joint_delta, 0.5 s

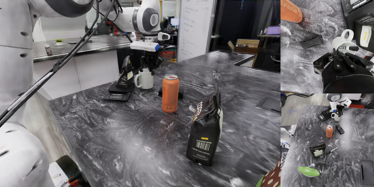R joints 4 18 7 -94 -1 116 4, 658 123 101, 6 3 -100, -11 99 2, 7. Camera 21 -360 377, 66 60 -45, 66 -75 -3

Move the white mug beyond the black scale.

R508519496503484531519493
